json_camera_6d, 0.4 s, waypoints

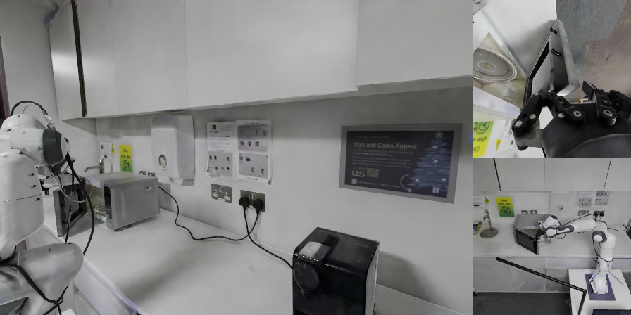R -913 176 1178, -43 75 50, -70 8 -71, 61. Camera 555, -1 -99 -13
{"arm": {"position": [-0.913, 0.176, 1.178], "rotation": [0.573, 0.655, -0.493, -0.700, 0.079, -0.709], "gripper": 0.061}}

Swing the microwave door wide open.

{"arm": {"position": [-0.971, 0.179, 1.153], "rotation": [0.557, 0.669, -0.492, -0.717, 0.089, -0.691], "gripper": 0.061}}
